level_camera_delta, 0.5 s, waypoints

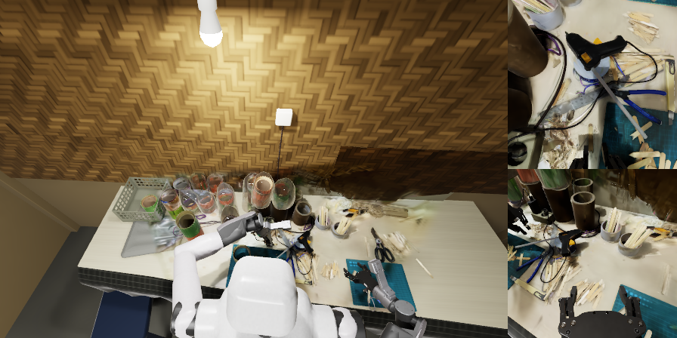R 466 1067 293, -29 59 75, 94 4 33, 70. L 104 1176 461, 38 93 1, 6 -2 -100, 22. Camera 1240, 0 77 64, 100 0 0

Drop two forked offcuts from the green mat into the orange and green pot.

L506552506502502503501
